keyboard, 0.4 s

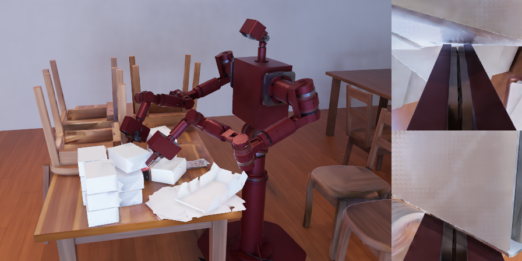R -327 720 1711, -34 75 -56, -59 -64 -49, 0. L -207 724 1568, -68 72 -14, 58 64 50, 0. Camera 903, 0 34 94, 100 0 0

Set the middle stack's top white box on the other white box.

R> d10 r8 s2 i1 e1 j1 L> d7 r7 s5 e1
